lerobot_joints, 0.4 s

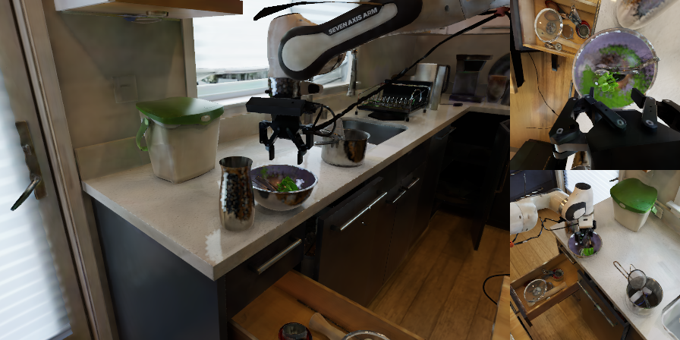R joints -15 21 20 -93 -10 112 84, 656 15 120, -2 -4 -100, 97 22 -3, 78. Camera 185 669 403, 62 -70 -36, -75 -66 0
{"j1.pos": -15.2, "j2.pos": 20.8, "j3.pos": 20.1, "j4.pos": -93.4, "j5.pos": -9.7, "j6.pos": 112.0, "j7.pos": 84.1, "grip.pos": 88}

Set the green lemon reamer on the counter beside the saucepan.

{"j1.pos": -13.9, "j2.pos": 24.4, "j3.pos": 19.3, "j4.pos": -88.5, "j5.pos": -11.4, "j6.pos": 109.9, "j7.pos": 85.8, "grip.pos": 89}
